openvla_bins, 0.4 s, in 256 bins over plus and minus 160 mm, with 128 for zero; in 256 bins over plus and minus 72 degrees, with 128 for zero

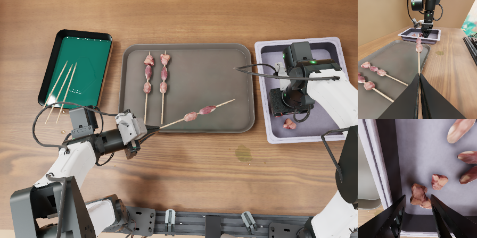R 297 -28 872, 4 28 96, 99 -10 -1, 47. L -64 30 809, 89 -23 38, 36 89 -30, 3. Camera 880, -4 -30 -95

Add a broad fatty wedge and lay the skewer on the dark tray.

128 128 128 128 128 128 113 128 128 128 128 128 128 0
